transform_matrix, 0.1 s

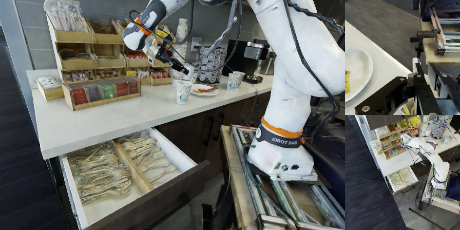R 341 -351 174, -88 -3 -48, -3 100 0, 15. Camera 301 515 361, 9 -89 -46, -98 -15 9
matrix: -0.475 -0.035 -0.879 0.341 -0.017 0.999 -0.031 -0.351 0.880 0.000 -0.475 0.174; gripper: 0.015

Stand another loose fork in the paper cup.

matrix: -0.469 -0.036 -0.883 0.343 -0.017 0.999 -0.032 -0.351 0.883 0.000 -0.469 0.179; gripper: 0.019
